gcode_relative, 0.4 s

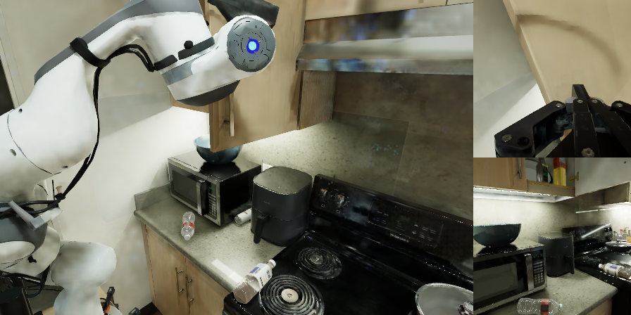R 400 -210 866, 64 77 0, 72 -61 -33, 0. Camera -125 -718 852, 70 62 -35, 67 -75 0

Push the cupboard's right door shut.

G91 G1 X9.1 Y5.9 Z-2.3 A0.2 B-0.1 C1.6 S0.0
